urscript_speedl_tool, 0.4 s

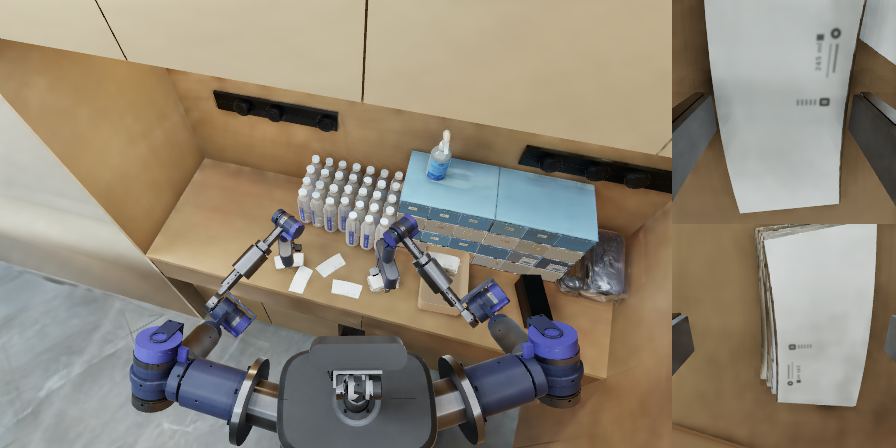R 153 1395 639, 0 100 0, -21 0 98, 88. L -216 1433 750, 0 100 0, 13 0 -99, 61. Camera 1462, -2 84 54, 100 2 0

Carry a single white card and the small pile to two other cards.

speedl(in_tool([0.000, 0.000, 0.000, 0.00, 0.00, 0.00]), a=5) # right
rq_move(5) # right
speedl(in_tool([0.240, 0.056, -0.011, -0.01, -0.01, -0.76]), a=5) # left
rq_move(113) # left
